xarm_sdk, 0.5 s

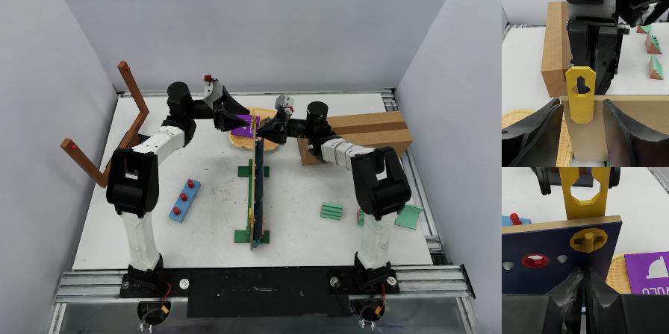R 433 -13 173, 21 98 -7, 98 -21 -1, 0. L 437 32 247, -2 -100 1, -100 2 -3, 40. Camera -161 5 959, 51 1 -86, -1 -100 -2
right.set_servo_cartesian([433.2, -13.1, 173.3, -171.8, -85.8, 69.9])
right.set_gripper_position(0)
left.set_servo_cartesian([436.8, 31.7, 247.5, -74.2, -88.1, 163.2])
left.set_gripper_position(376)

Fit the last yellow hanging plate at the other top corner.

right.set_servo_cartesian([433.1, -13.4, 173.2, -171.6, -85.8, 69.7])
left.set_servo_cartesian([434.9, 38.7, 248.4, -58.4, -89.2, 146.4])
left.set_gripper_position(380)
